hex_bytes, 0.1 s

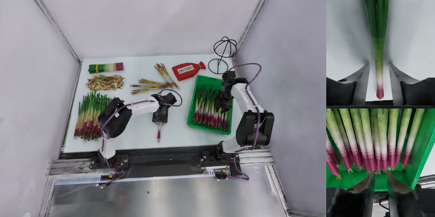R 314 858 426, 3 99 11, 97 0 -25, 19. L -25 948 389, 0 99 17, 100 1 -9, 34. Camera 963, -1 89 45, 100 1 0

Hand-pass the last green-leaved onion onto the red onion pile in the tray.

800800800800800800C6B7FF8057FE800800800DDA
